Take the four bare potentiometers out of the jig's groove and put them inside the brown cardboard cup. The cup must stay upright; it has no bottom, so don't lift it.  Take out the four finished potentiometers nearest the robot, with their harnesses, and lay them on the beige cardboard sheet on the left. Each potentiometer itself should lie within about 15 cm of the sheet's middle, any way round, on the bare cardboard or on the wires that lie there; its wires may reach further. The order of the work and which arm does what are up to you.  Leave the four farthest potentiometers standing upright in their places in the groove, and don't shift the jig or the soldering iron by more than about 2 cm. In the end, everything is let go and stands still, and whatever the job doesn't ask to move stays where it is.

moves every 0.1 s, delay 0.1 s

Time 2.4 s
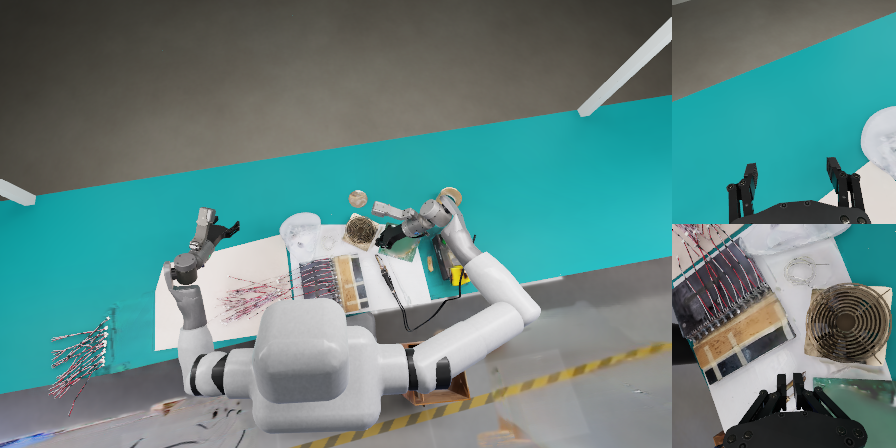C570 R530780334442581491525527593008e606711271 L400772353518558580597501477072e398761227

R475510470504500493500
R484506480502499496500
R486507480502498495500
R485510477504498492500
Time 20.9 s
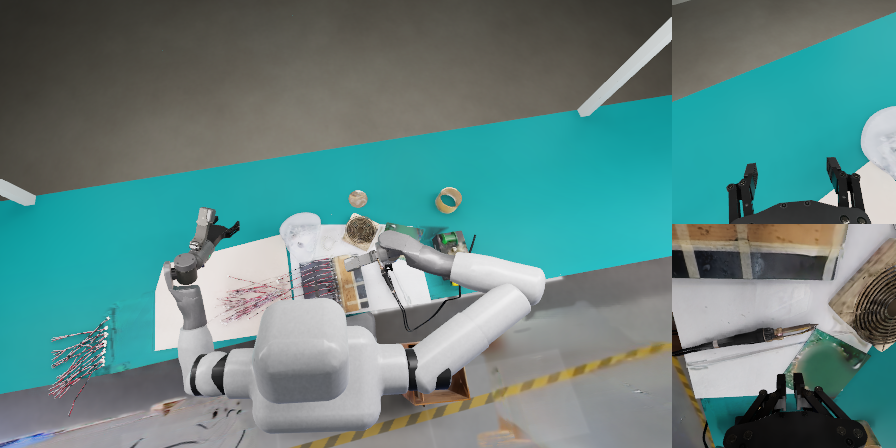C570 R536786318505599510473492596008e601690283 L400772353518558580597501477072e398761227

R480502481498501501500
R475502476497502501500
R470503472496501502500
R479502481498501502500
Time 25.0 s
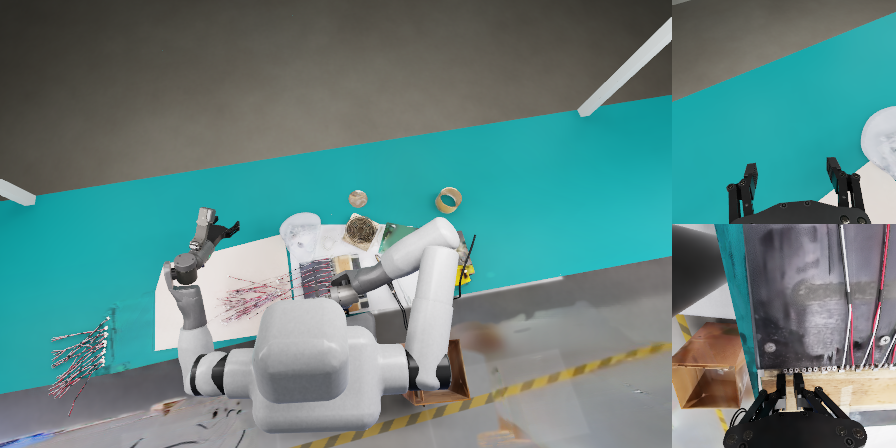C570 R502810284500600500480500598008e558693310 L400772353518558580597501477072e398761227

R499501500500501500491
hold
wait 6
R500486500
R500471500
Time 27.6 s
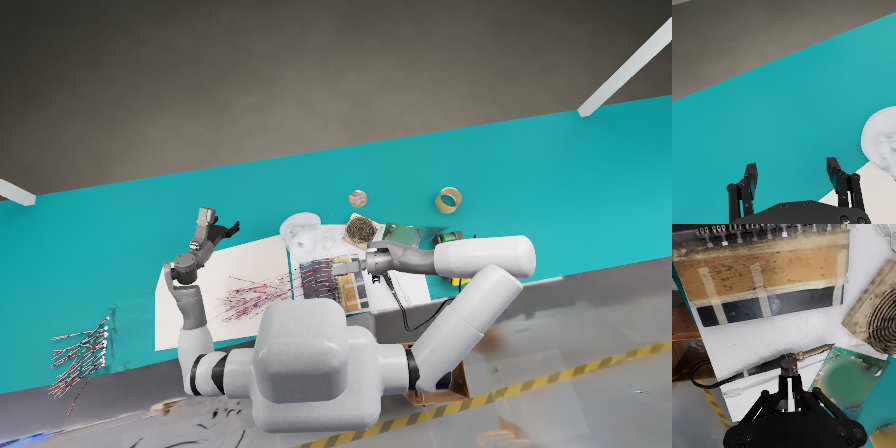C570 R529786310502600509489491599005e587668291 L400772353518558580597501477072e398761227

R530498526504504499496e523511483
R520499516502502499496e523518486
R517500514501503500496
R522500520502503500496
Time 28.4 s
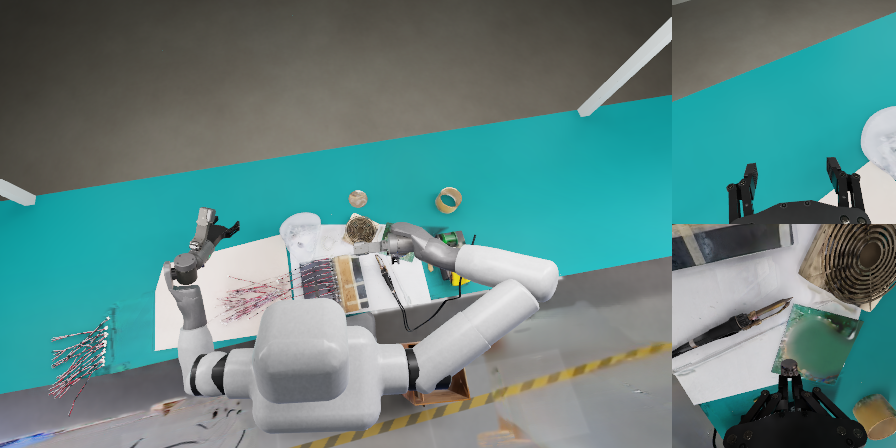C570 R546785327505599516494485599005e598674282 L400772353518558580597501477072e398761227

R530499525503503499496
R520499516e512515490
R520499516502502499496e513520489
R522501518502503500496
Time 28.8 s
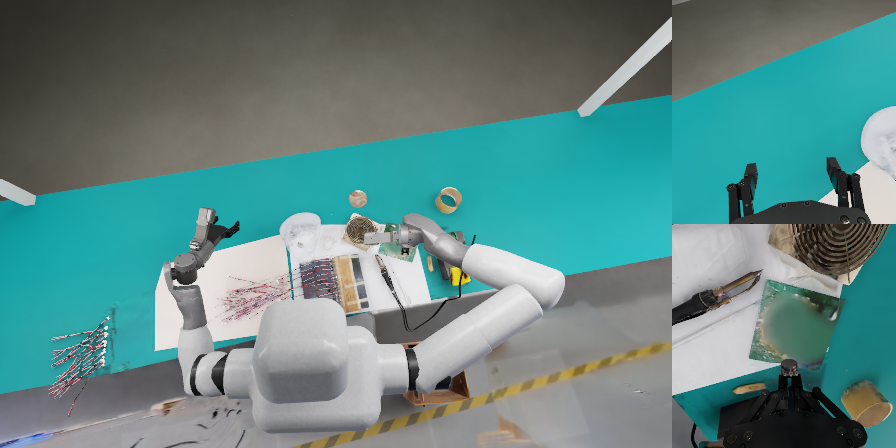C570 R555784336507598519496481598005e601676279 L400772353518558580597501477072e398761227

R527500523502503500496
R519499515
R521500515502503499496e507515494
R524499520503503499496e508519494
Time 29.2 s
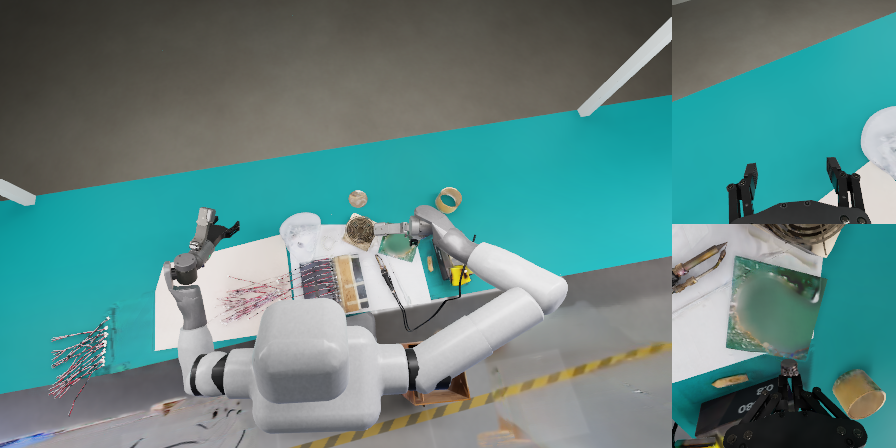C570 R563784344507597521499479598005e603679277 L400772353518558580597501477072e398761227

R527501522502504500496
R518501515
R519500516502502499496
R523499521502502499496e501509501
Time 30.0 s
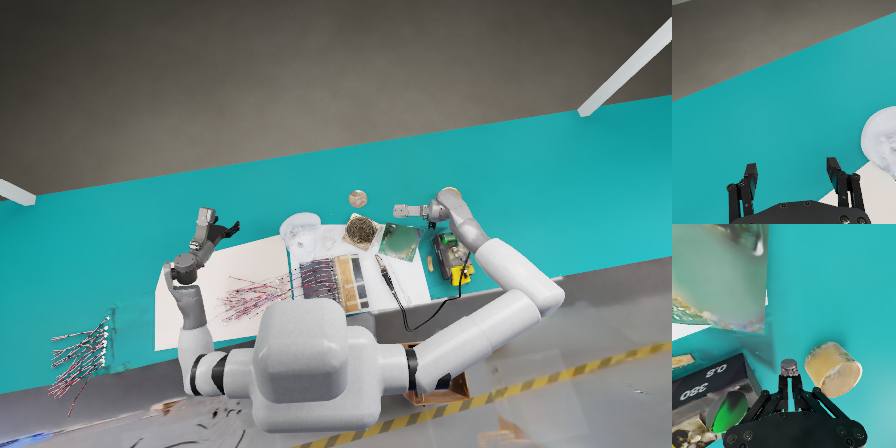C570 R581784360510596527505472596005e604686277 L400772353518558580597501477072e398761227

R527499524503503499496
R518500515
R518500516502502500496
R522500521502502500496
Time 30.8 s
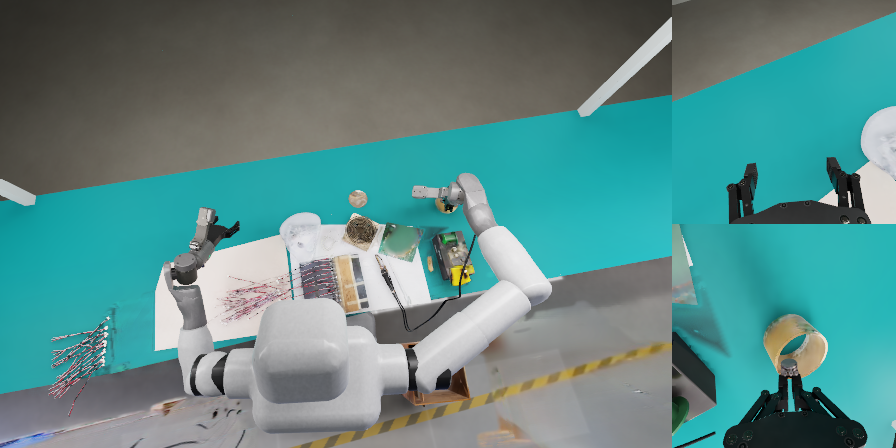C570 R598783377513594532510466594005e600689283 L400772353518558580597501477072e398761227

R518506516501502499496
R515505514501502499496
R508503508
R503506504
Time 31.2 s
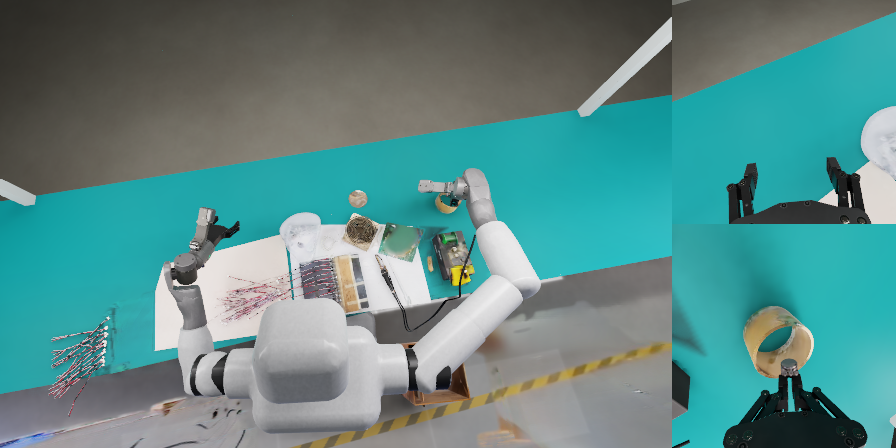C570 R605785383515593534512464593005e597692287 L400772353518558580597501477072e398761227

R500510504
R500511504
R501508503
R500507502
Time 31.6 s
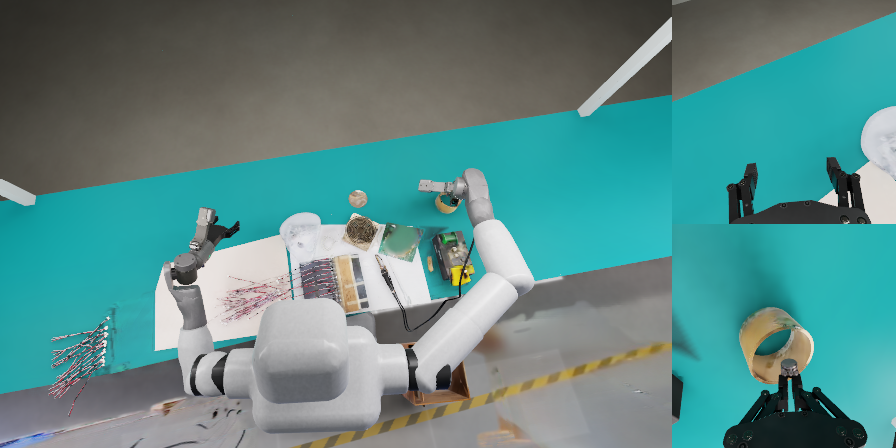C570 R605788385515593534513464593005e595694289 L400772353518558580597501477072e398761227

R500506502
R500506502
R500506503501500500496
R500505502
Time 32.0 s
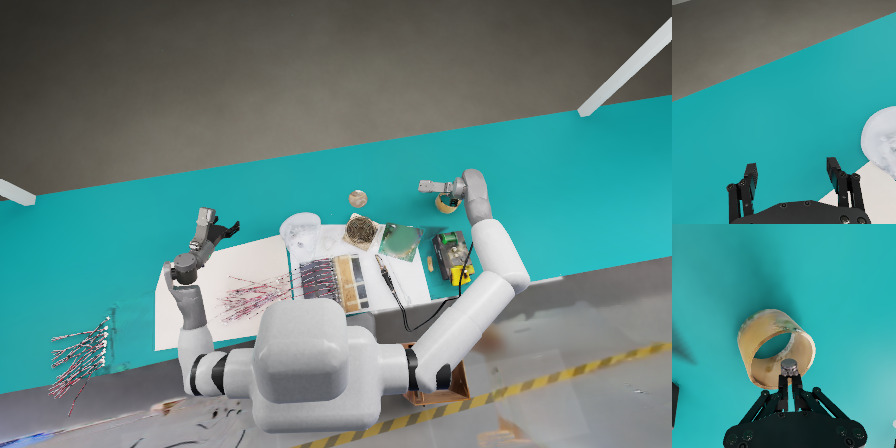C570 R606791386515593534513464592005e594695290 L400772353518558580597501477072e398761227

R499503500
hold
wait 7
R501508504
R502515507
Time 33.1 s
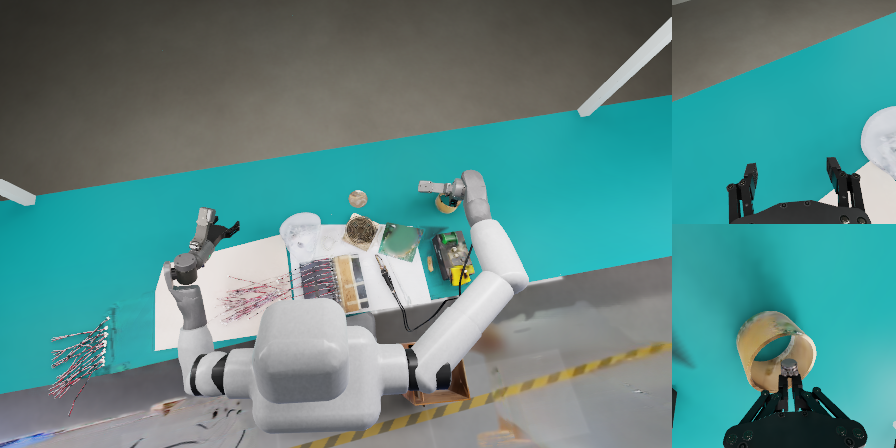C570 R606792386515593535513463592005e593697291 L400772353518558580597501477072e398761227

R504519506
R505517505
R505514504
R504511503
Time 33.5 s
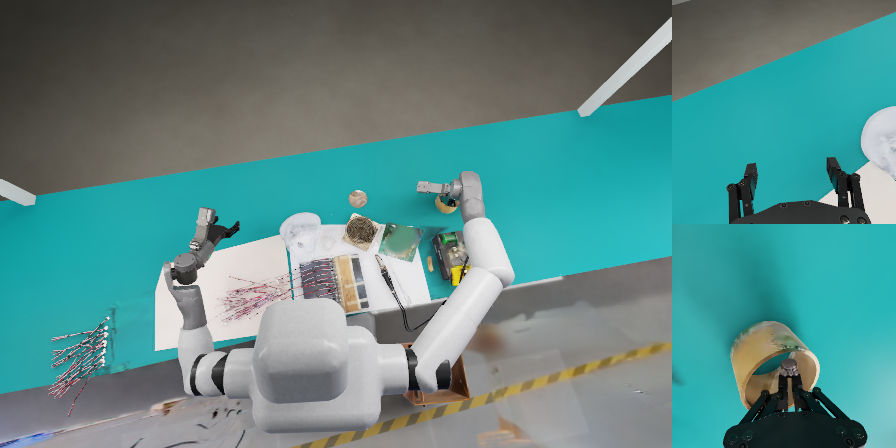C570 R606799389514593535512464592005e589702294 L400772353518558580597501477072e398761227

R503509502
R503507502
R503506502
R503506502
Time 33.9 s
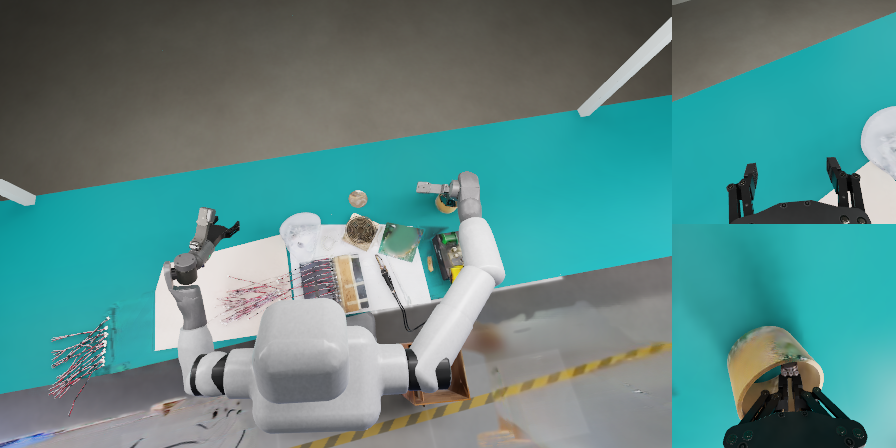C570 R607802390514593535512464592005e586705296 L400772353518558580597501477072e398761227

R502506502
R502506502
R502504501
R502501499500501500514
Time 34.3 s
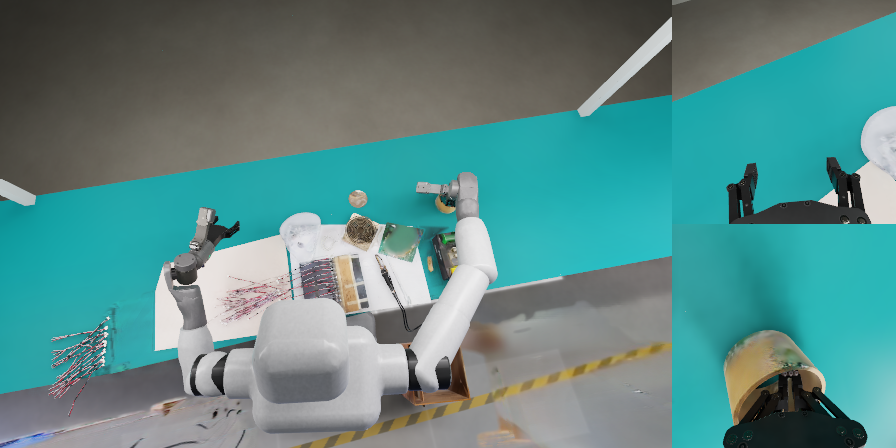C570 R607804391515593535512463592005e583708298 L400772353518558580597501477072e398761227

R502500499500501500505
R502499500
R503499500
hold
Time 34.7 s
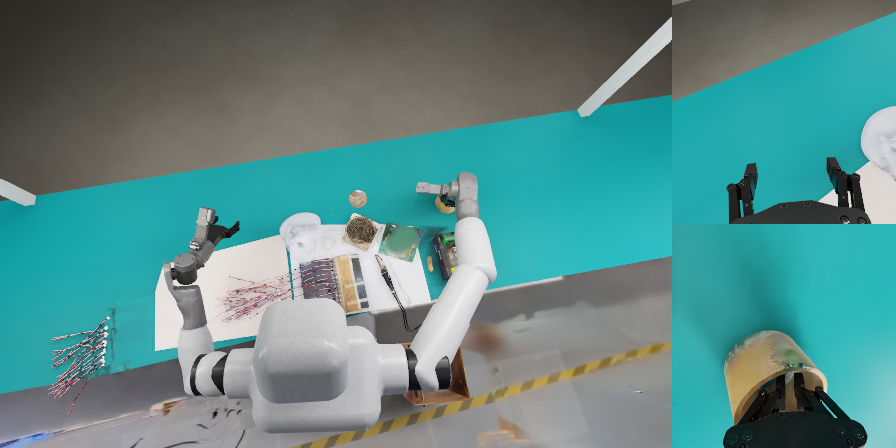C570 R607805391515593535513464592009e583708298 L400772353518558580597501477072e398761227

hold
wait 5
R497486495
R495472490
R493455486
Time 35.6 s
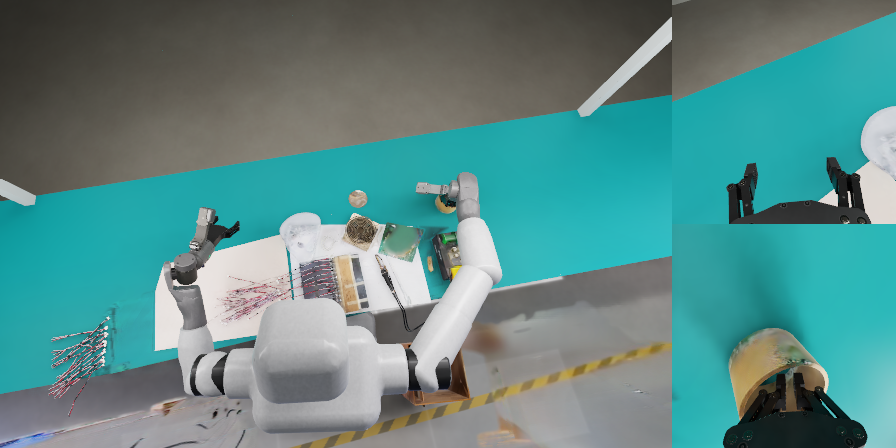C570 R607802389515593534514464592009e586704296 L400772353518558580597501477072e398761227

R490447482500498500500
R482460481499497501500
R477477480499497501500
R474487477498497500500
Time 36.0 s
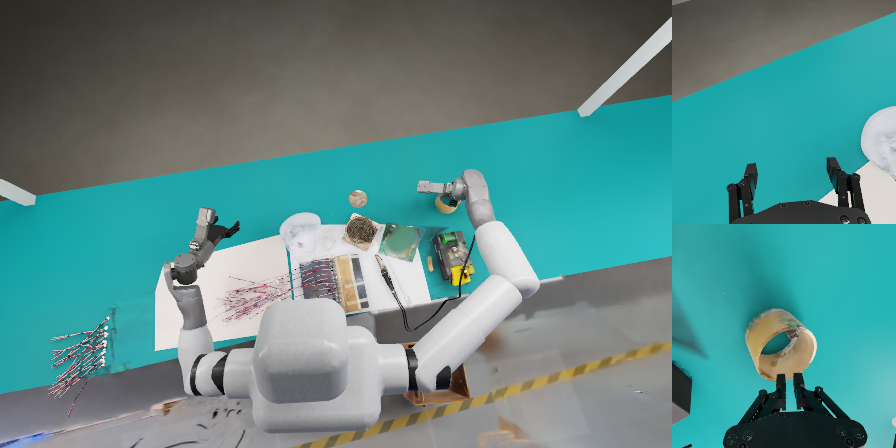C570 R602786382514593533512465593009e598692286 L400772353518558580597501477072e398761227

R484491485e510498487
R482496485498498501500e508501489
R476500479497498502500
R472500477497496501500
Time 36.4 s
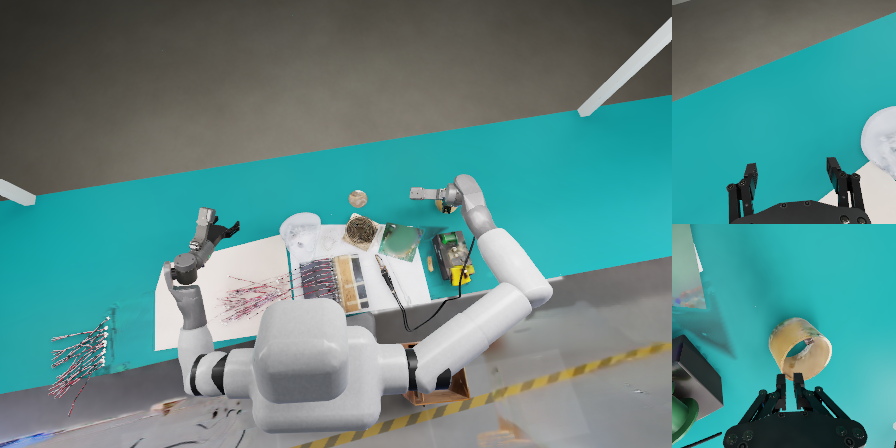C570 R594783373513594530510469594009e602690281 L400772353518558580597501477072e398761227

R481498485499497500500
R481500483498498500500
R477501479497498500500
R472501476497497501500
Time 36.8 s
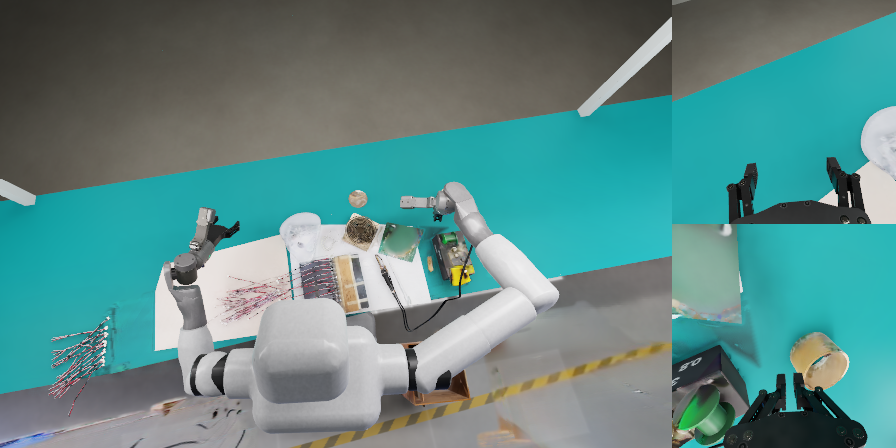C570 R585783365511596527507472596009e604689278 L400772353518558580597501477072e398761227

R481501483498497501500
R481501483498497500500
R477501479498498500500
R472502476497497501500e503505495
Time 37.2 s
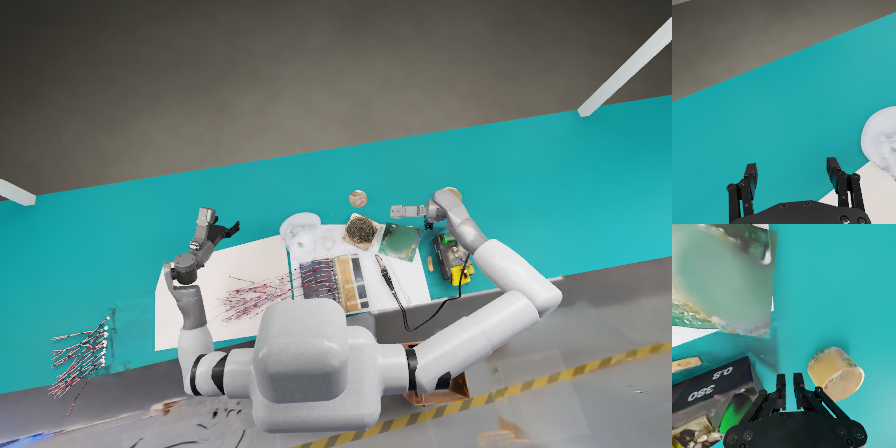C570 R576784357509597524503475597009e605688276 L400772353518558580597501477072e398761227

R481501483498498501500e503505496
R480502484498498501500
R476502479498497501500
R471502476497496501500
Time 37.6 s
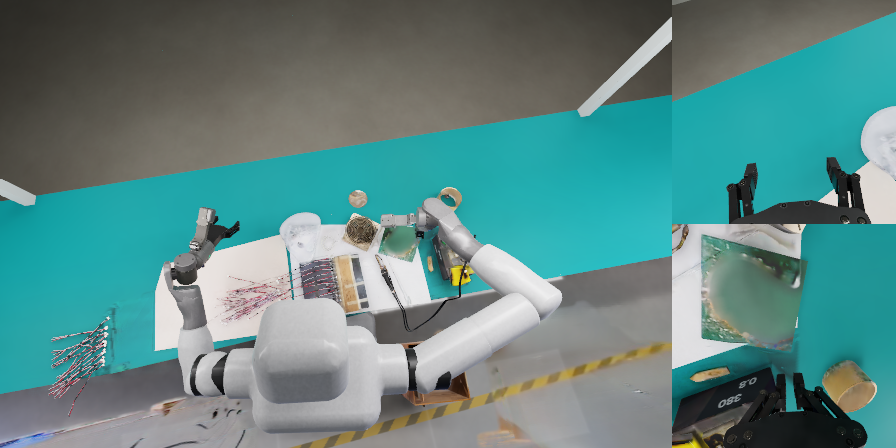C570 R567784349508597521501479598009e606689275 L400772353518558580597501477072e398761227

R480501483498498500500
R479501483498498500500
R474502479497497501500
R470502476497496501500
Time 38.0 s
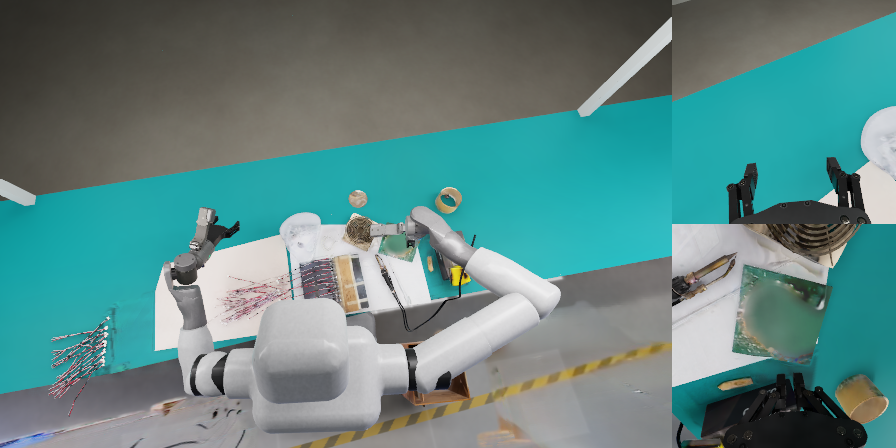C570 R558785340506598518498482598009e606689276 L400772353518558580597501477072e398761227

R480501483498497501500
R479501483498497501500
R475501480498497501500
R470502476497496501500e496508508
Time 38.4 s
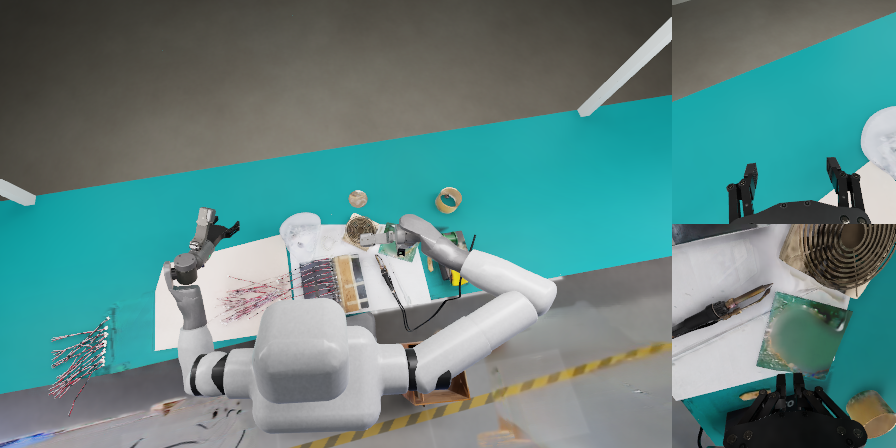C570 R549785332505599515494486599009e605690277 L400772353518558580597501477072e398761227

R479501483498498500500e497507506
R478502483498498501500
R475502479497497501500
R471502476497496501500
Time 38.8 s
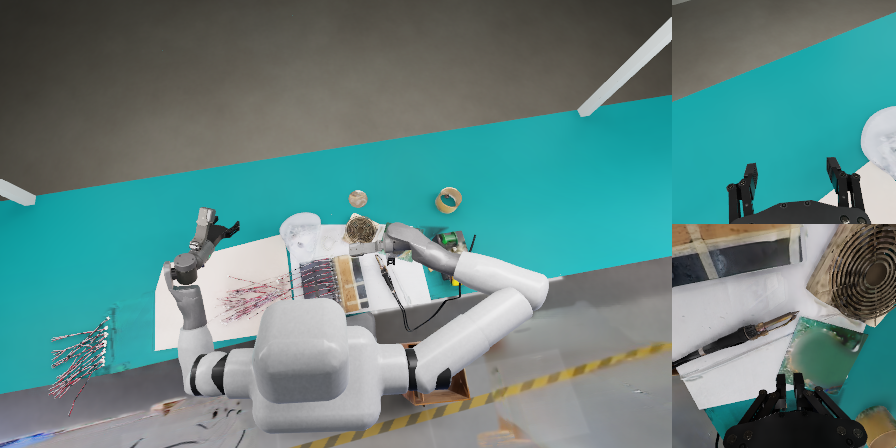C570 R540786324503599511492489599009e603692280 L400772353518558580597501477072e398761227

R479501483498497501500
R479501483498497501500
R475501480498497500500
R471502475497496501500
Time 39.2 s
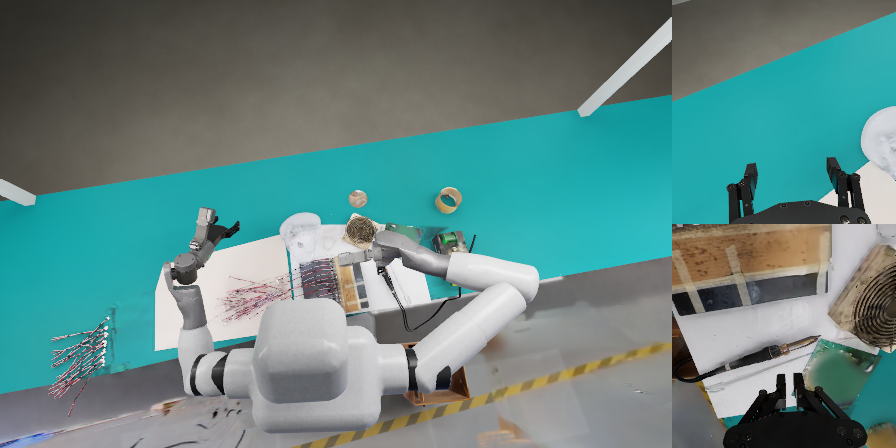C570 R531786316502600508488493599009e600694284 L400772353518558580597501477072e398761227

R479502482498497501500
R480502483498497501500
R475503479497497501500
R471503475497497501500
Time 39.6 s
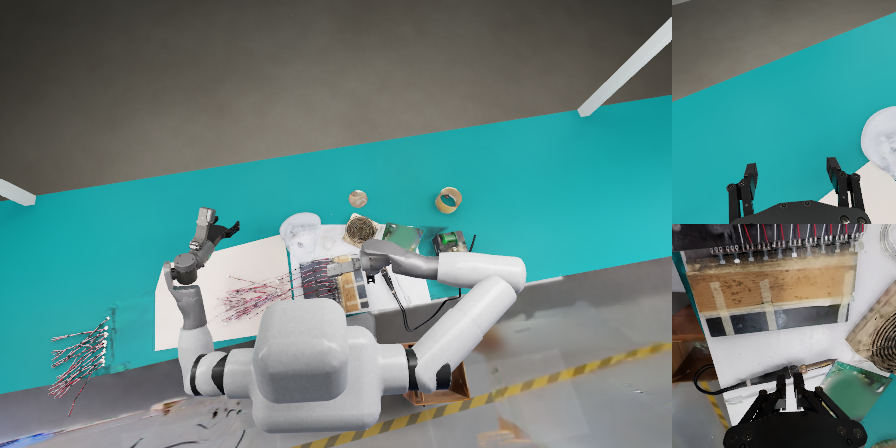C570 R521787307500600503485497599009e595696290 L400772353518558580597501477072e398761227

R483501486499497499500e478478521
R485503488500497498500
R478507482
R475508479500497500500
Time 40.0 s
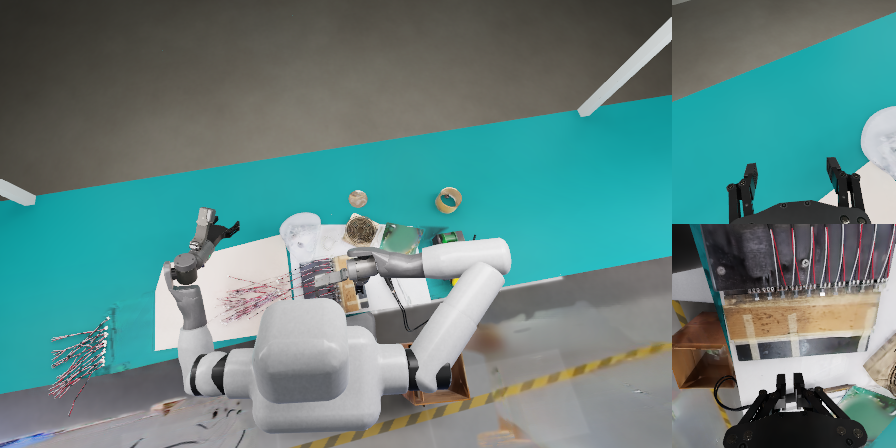C570 R512789298500600500483500599009e585690298 L400772353518558580597501477072e398761227

R484506486
R487514486e480507512
R486520487e479513512
R488521487
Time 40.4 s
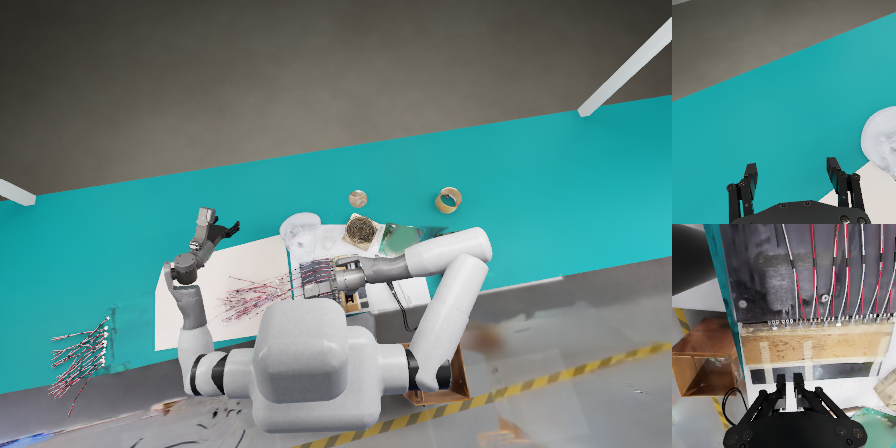C570 R504793292499600501481499598009e576692303 L400772353518558580597501477072e398761227

R491518489
R495516493
R498514497e485492507
R501512500e483484508
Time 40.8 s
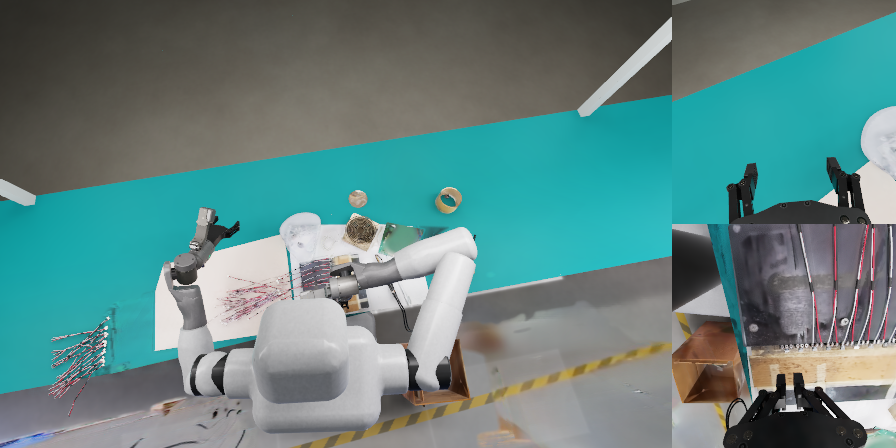C570 R501800288499600500481500598009e570698306 L400772353518558580597501477072e398761227

R504508504
R503507503
R501507501e487489504
R501507500e484486505
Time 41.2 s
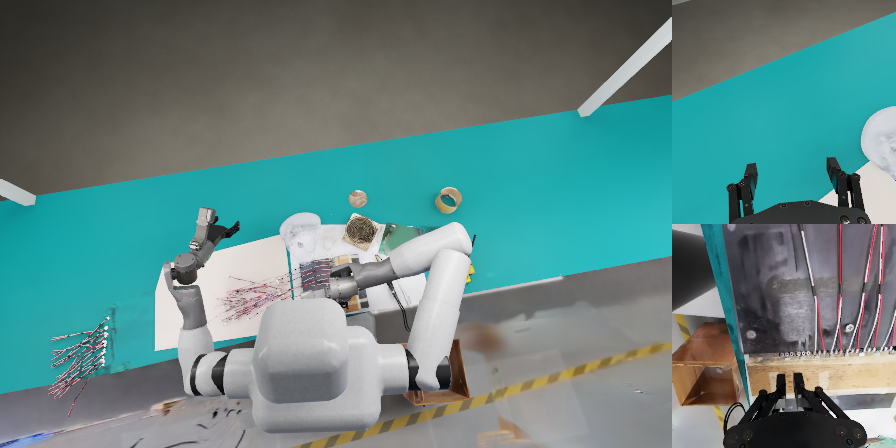C570 R501804288499600500481500598009e566694307 L400772353518558580597501477072e398761227

R503506503
R503506502
R502504501
R501502500e494494502
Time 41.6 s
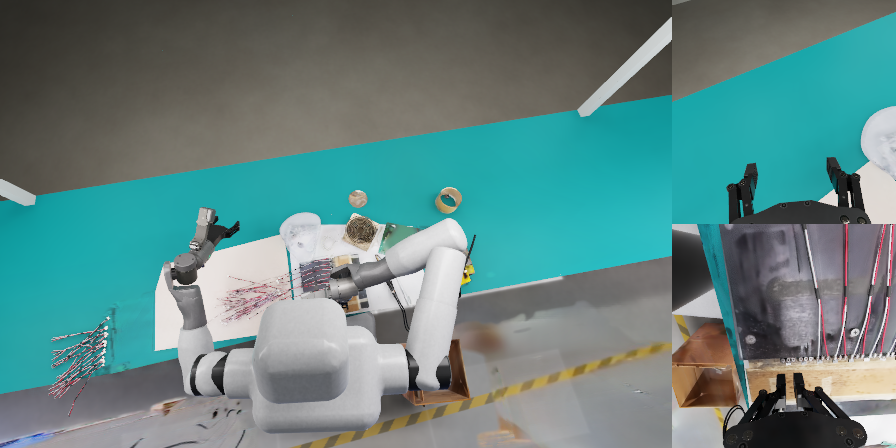C570 R501806289499600500481500598009e562692309 L400772353518558580597501477072e398761227

Re494494502
R502500502
R502500502
hold
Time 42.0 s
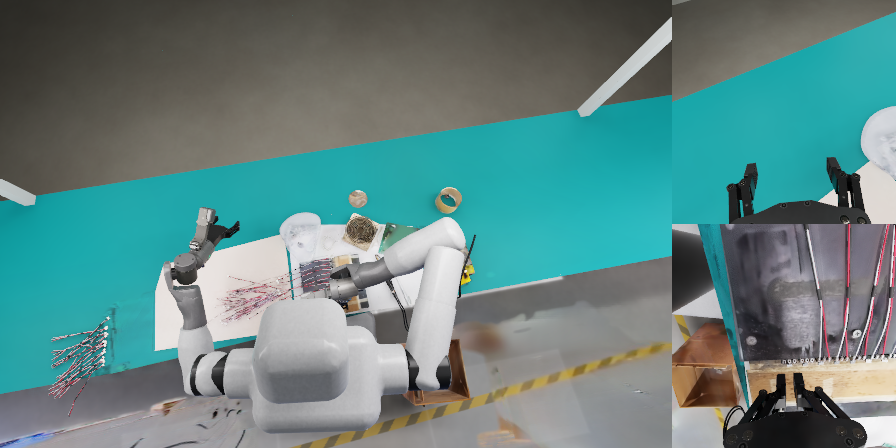C570 R501806288499600500481500598009e561690309 L400772353518558580597501477072e398761227

hold
hold
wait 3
R500503500
R500506500
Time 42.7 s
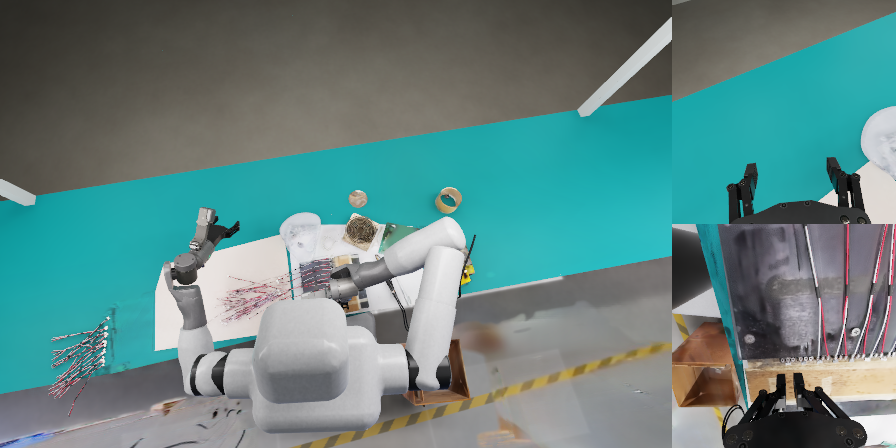C570 R501806289500600500481500598009e561690309 L400772353518558580597501477072e398761227

R500508498
R500507498
R498507498e492500502
R497507499e491501502
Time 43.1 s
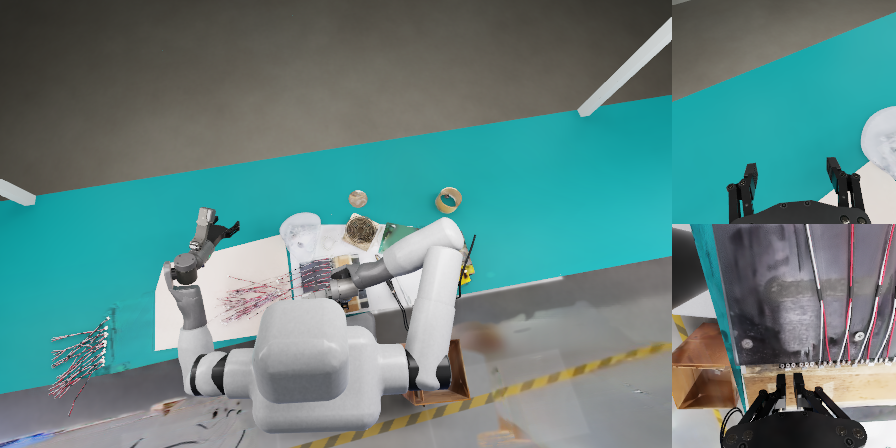C570 R501809289500600500481500598009e560692309 L400772353518558580597501477072e398761227

R498505500
R499503500500500500491
R500501499500500500491
hold
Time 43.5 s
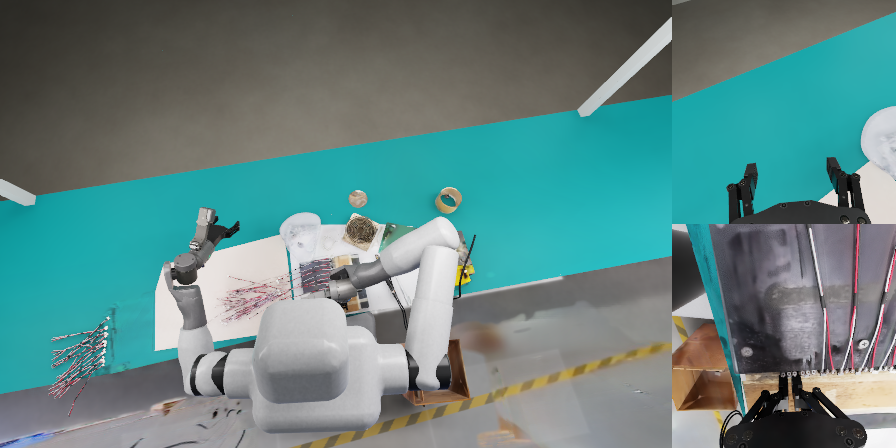C570 R501811289500600500481500598004e558692310 L400772353518558580597501477072e398761227

hold
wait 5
R500486500
R500473500
R502458503500501500496
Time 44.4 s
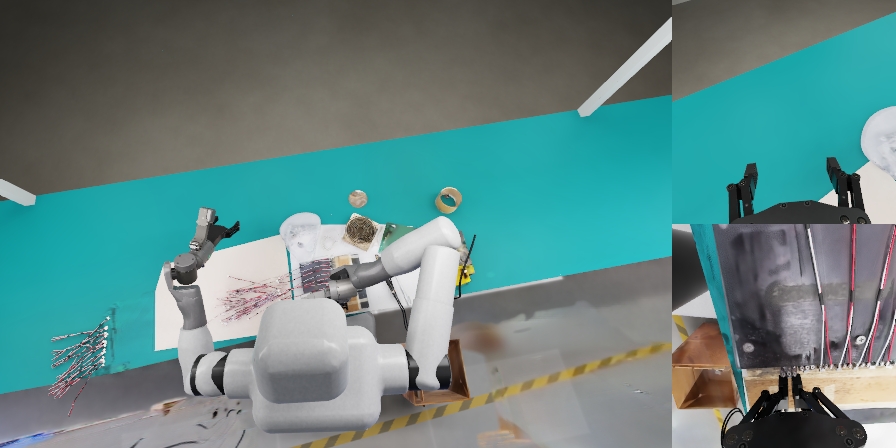C570 R501807288500600500481500598004e559690309 L400772353518558580597501477072e398761227

R505449506
R512460516502505502496
R520474521503509502496e525468482
R525481521503511501496e525472480
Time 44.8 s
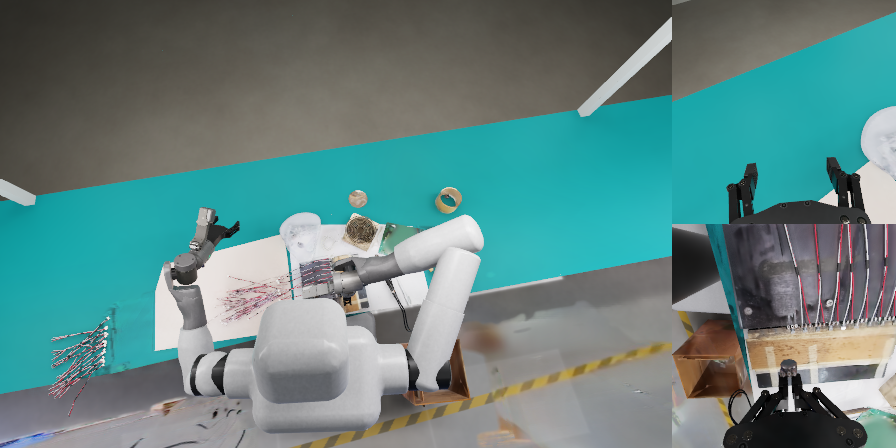C570 R505791292499600501486499599004e568678305 L400772353518558580597501477072e398761227

R527486523504511501496
R528492523503512501496
R527494521502512501496
R527496522503513502496
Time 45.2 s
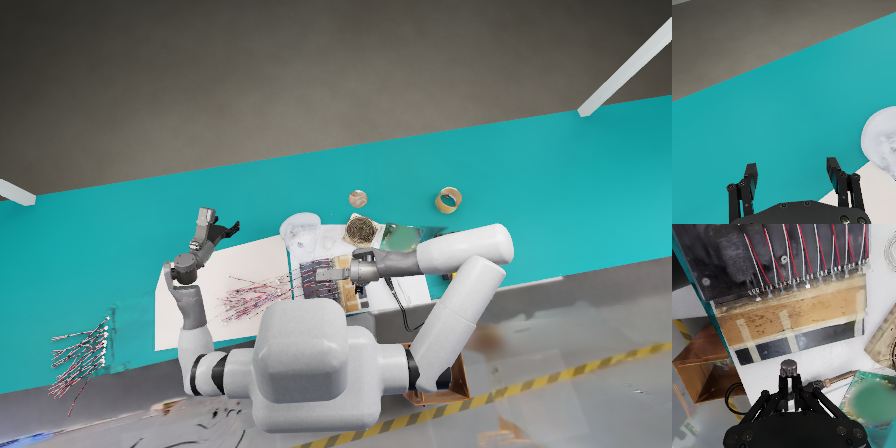C570 R515787301498600505502495600004e579671297 L400772353518558580597501477072e398761227

R528498524503513502496
R527498523503512501496
R527498523503513501496e527513479
R528498523503513501496e529518477
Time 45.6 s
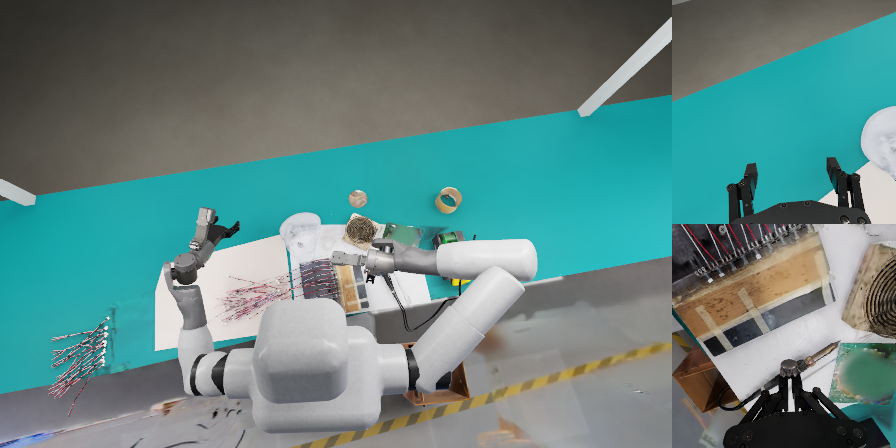C570 R526786311498599510520491598004e589671290 L400772353518558580597501477072e398761227

R525500521502513502496
R525499522503512502496
R528499523503513502496
R527499522503513502496e517514481
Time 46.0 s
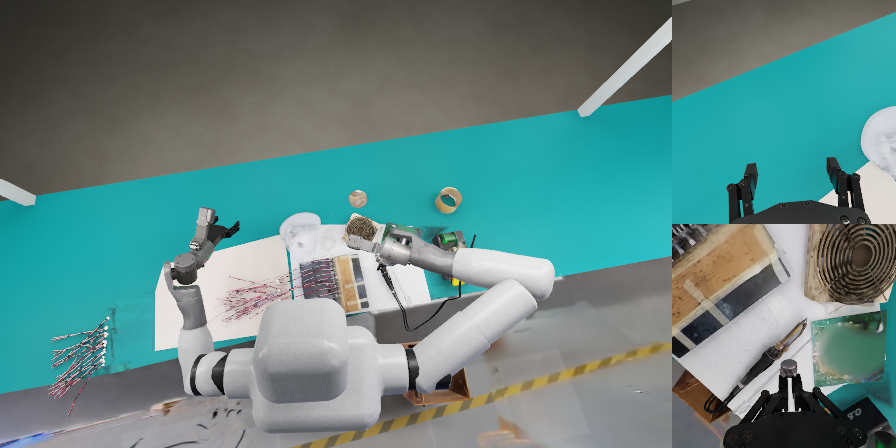C570 R537785321498599514537488592004e599676282 L400772353518558580597501477072e398761227

R527499522503512502496e515516482
R527499521502513502496
R527499522502512501496
R527499523503512501496
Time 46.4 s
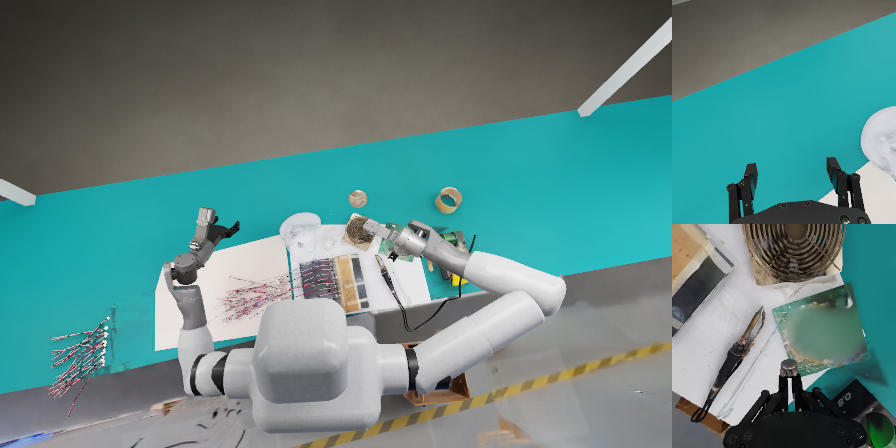C570 R548785330499598518553485583004e604681276 L400772353518558580597501477072e398761227

R527499523503513502496e508511489
R527499522503512502496e507511490
R527499521503512502496
R527499522503513502496
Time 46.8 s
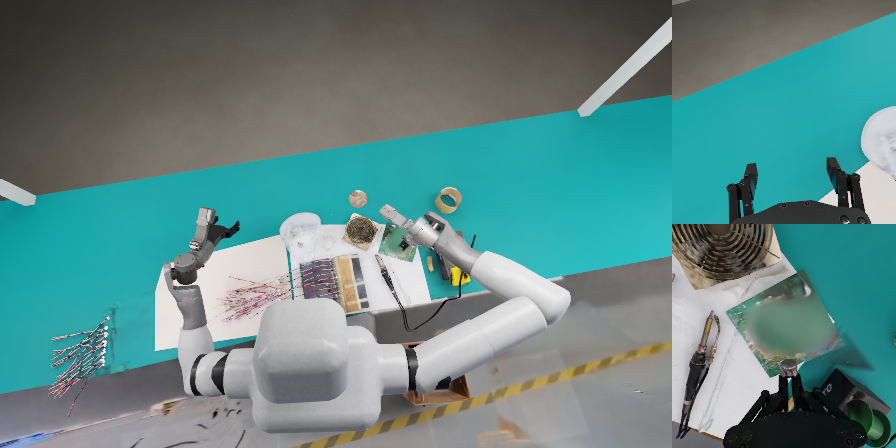C570 R559784340500597522567483572005e607684272 L400772353518558580597501477072e398761227

R527499523503512501496
R527499523503512501496
R527498523503513502496
R527498522503512502496
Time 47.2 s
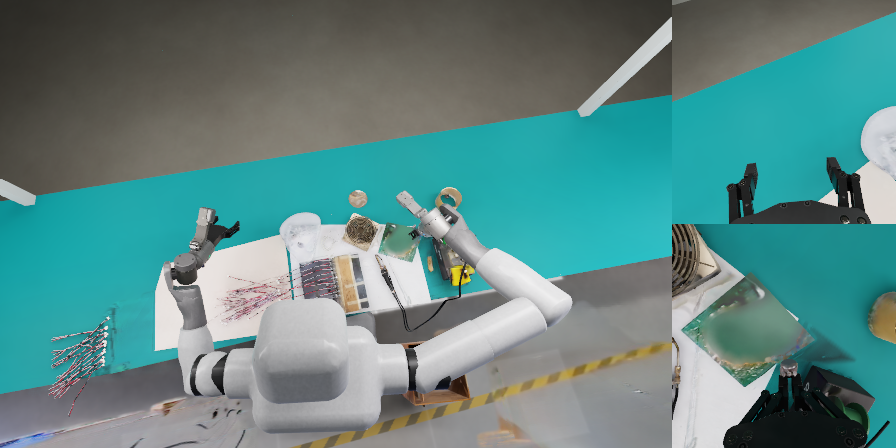C570 R569784349503597526579482558005e607685272 L400772353518558580597501477072e398761227

R527499523503512501496
R528499523503512501496
R526499523503511501496
R526499523503512501496
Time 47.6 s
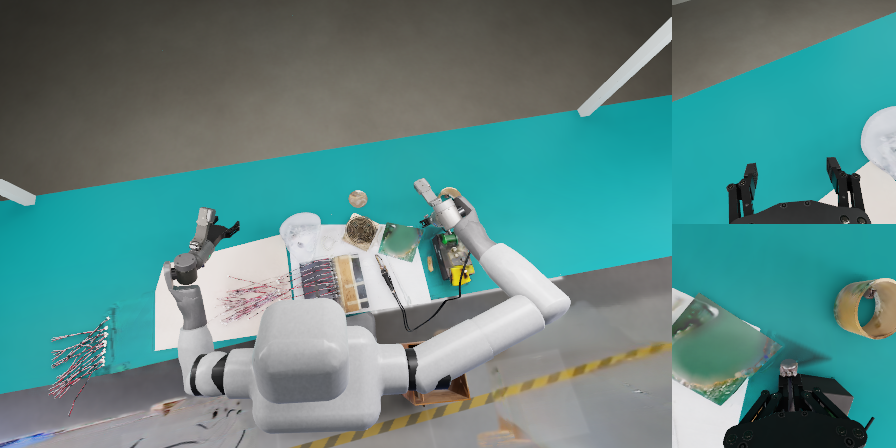C570 R581784359506595529589482543005e606686273 L400772353518558580597501477072e398761227

R527498523503512501496
R527498522503512501496
R527499523503512502496
R527500524503512502496
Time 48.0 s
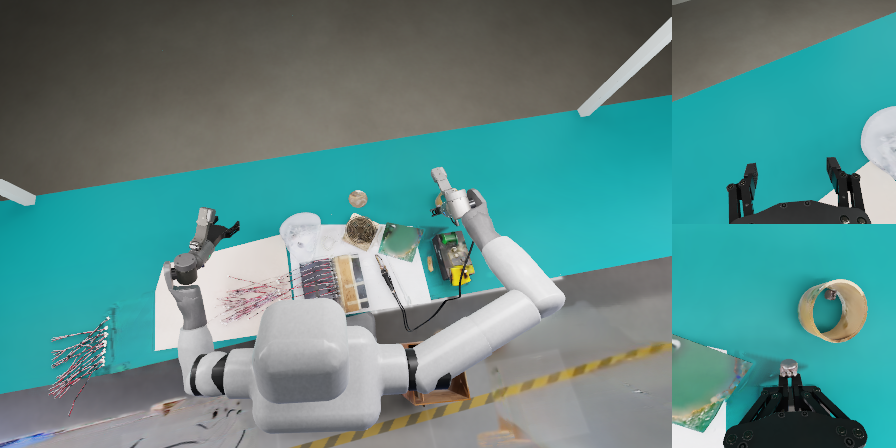C570 R591783368509594532595482526005e604686277 L400772353518558580597501477072e398761227

R526500523503512501496
R524503521503511501496
R521505519502509501496
R517506516502507501496
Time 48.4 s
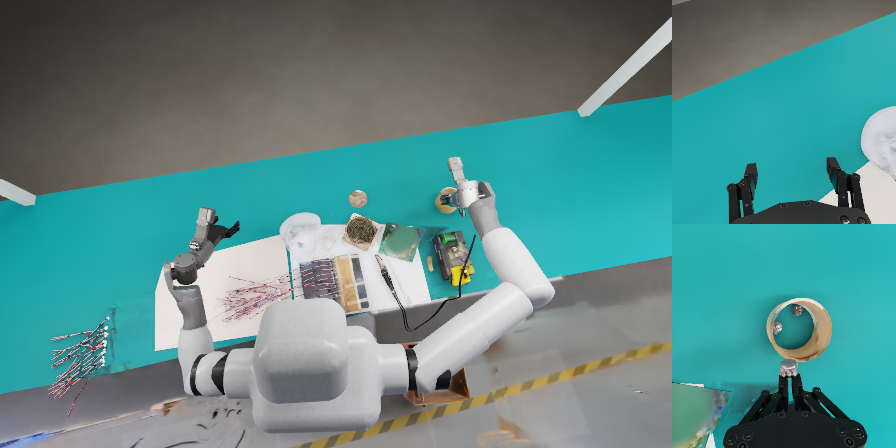C570 R602784377513593533598484509005e601688282 L400772353518558580597501477072e398761227

R512505514502506500496
R507508509501504500496
R502510506
R500510504
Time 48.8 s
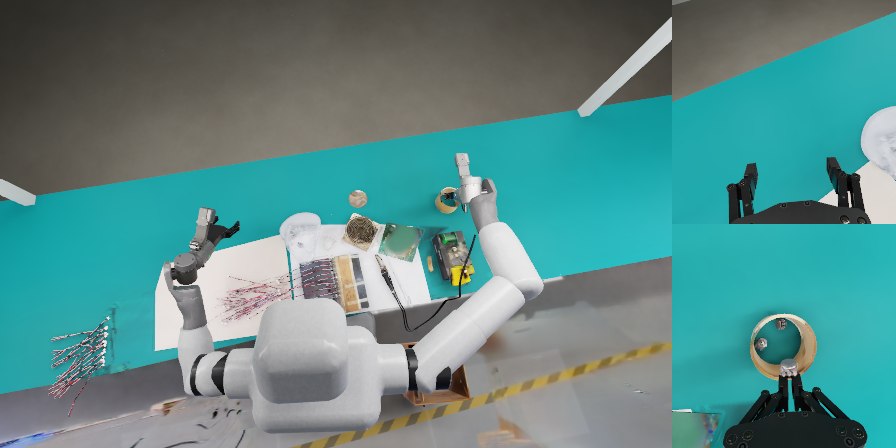C570 R606786382515593534599484501005e598691286 L400772353518558580597501477072e398761227

R500508504500501501496
R500507503
R500506503
R499506503501501500496
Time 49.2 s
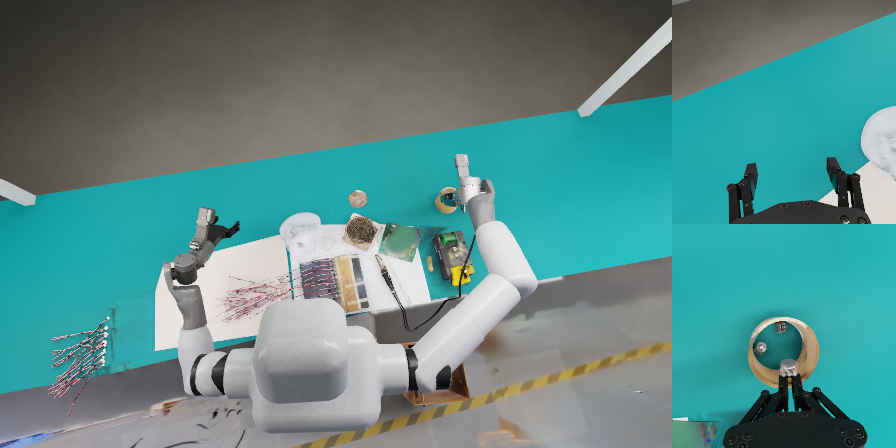C570 R607790383515593534599484500005e596693288 L400772353518558580597501477072e398761227

R500506503
R499504502
R498501502
R498500502
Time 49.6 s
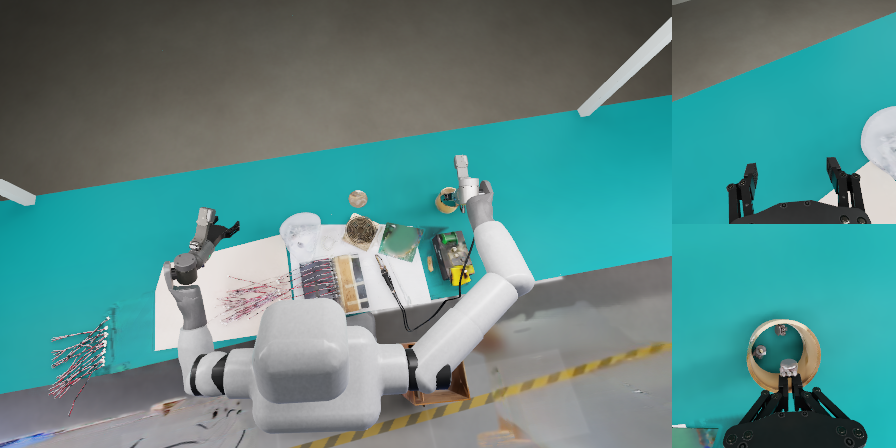C570 R607792383515593534599484499005e596694289 L400772353518558580597501477072e398761227

R498500502
R499500502
R499499502
R499500501
hold
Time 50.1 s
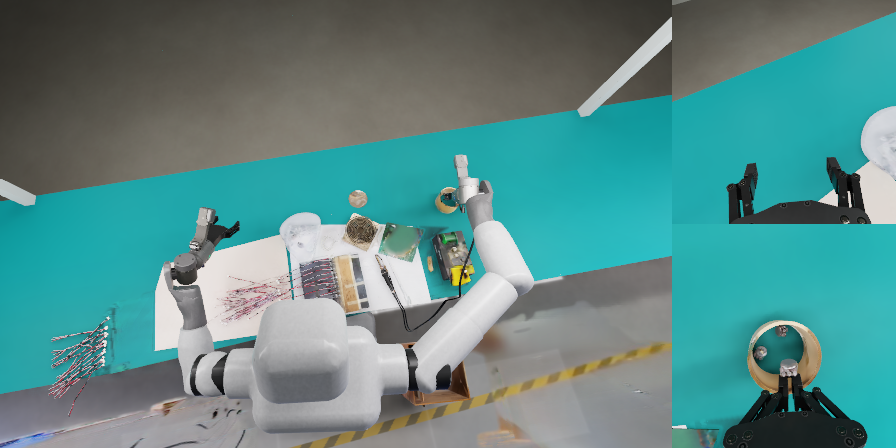C570 R607792384515593534599484499005e595694289 L400772353518558580597501477072e398761227

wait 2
R502508504
R505516507
R506521506
R506520504
R504517503
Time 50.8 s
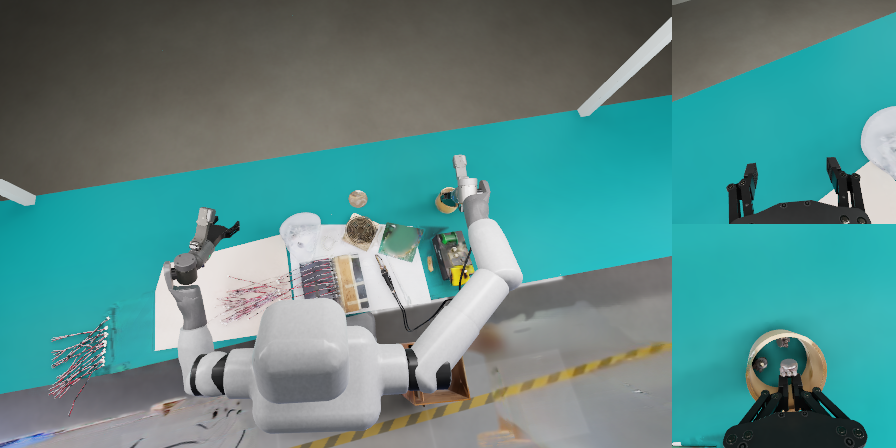C570 R608797387514593535599485499005e591698293 L400772353518558580597501477072e398761227

R504512502
R504510501
R503508501
R502508501
